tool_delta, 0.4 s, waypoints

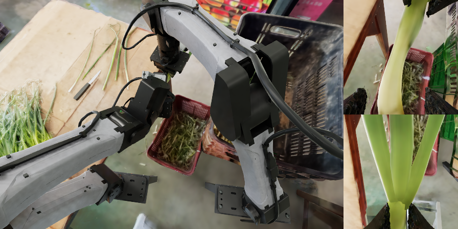R -28 470 326, -2 100 5, 89 4 -46, 18. L -65 496 246, 14 73 67, 98 -3 -18, 57. Camera 615, -5 94 35, 100 5 0

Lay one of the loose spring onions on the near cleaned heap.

R500500500500500500487 L516496501504505501498
